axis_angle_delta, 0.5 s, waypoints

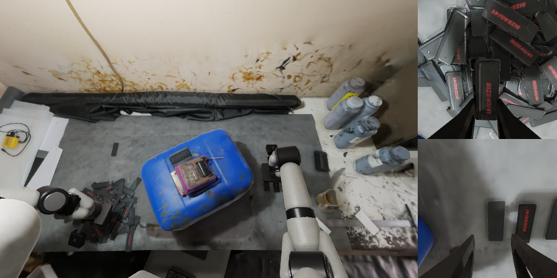R 488 -237 62, 0 2 -100, 34 -94 -2, 38. L 151 317 77, -4 2 -100, -6 100 3, 21. Base. Camera 234 -67 822, 40 14 -90, 33 -94 0

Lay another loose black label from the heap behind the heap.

right position: -2.5 0.2 5.2; rotation: 0.88 0.03 -0.47 0.5; gripper: 3.8
left position: 6.5 3.2 -0.2; rotation: -0.12 -0.34 0.93 3.3; gripper: 1.1
base: 0.0 0.0 0.0
